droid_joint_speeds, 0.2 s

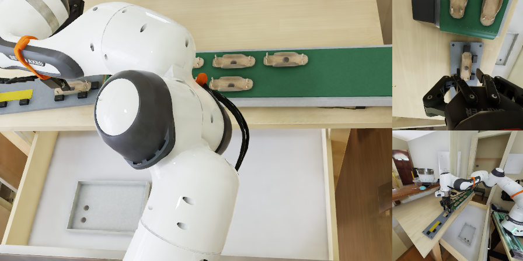R joints -39 63 78 -88 -62 101 -39, 667 154 56, -1 1 -100, -99 14 1, 48. Camera -48 -193 848, 52 6 -85, -17 -97 -17

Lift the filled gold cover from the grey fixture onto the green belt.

[0.00, 0.01, -0.01, -0.01, -0.01, 0.01, 0.01, 0.45]
